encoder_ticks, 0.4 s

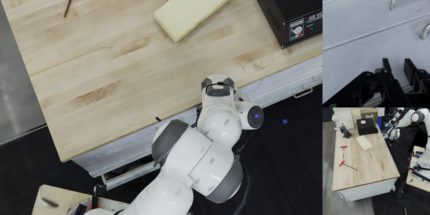R joints -33 45 10 -117 51 151 -93, 527 -149 -67, 19 43 -88, -41 86 32, 27. Camera 92 -89 1525, 25 6 -97, 23 -97 0
1676,2558,2167,718,2623,3772,987,27

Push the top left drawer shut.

1701,2343,2083,594,2476,3660,1106,79
